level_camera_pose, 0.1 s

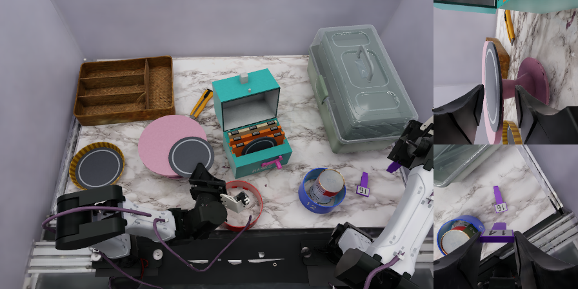R 462 695 345, 35 77 54, 84 -1 -54, 38. L -45 841 369, 23 20 95, 14 96 -24, 37. Camera 956, -1 88 48, 100 1 0
R615674336535577554584499446038 L489710342523520595514596476037

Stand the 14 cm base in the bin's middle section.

R615674336535577554584499446000 L489709342522520595515596477000
